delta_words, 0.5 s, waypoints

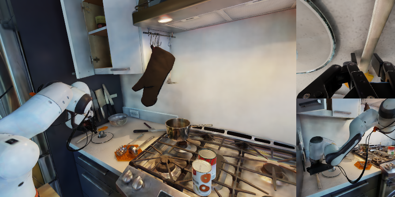R -520 554 1154, 22 89 40, -87 -1 50, 31. Camera 573, -2 25 97, 100 9 0

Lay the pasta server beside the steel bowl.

R left 3 up 21 near 6 tipaway 0 open 1
